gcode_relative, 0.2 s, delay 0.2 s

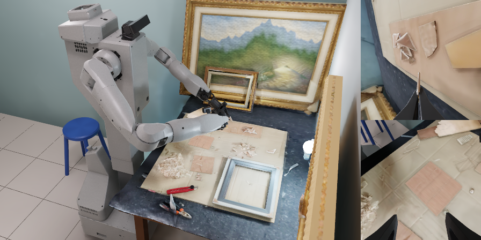R 495 53 187, -52 51 -68, 70 71 -1, 54. L 556 394 67, 80 -8 -60, -60 6 -80, 2. Camera 894 -1448 1301, -28 77 -56, 94 34 0

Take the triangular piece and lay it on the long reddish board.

T1 G91 G1 X0.0 Y0.0 Z0.0 A0.0 B0.0 C0.0 S54.6
T2 G91 G1 X-1.9 Y-0.4 Z-11.0 A0.0 B0.0 C0.0 S0.0
